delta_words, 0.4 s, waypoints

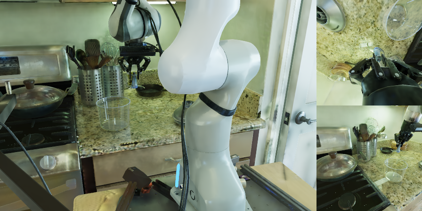R -106 297 1125, -6 96 29, -99 -2 -14, 28. Camera 475, 0 36 93, 100 1 0

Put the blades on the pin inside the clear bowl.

R left 65 up 13 near 100 cw 1 tipright 1 close 27
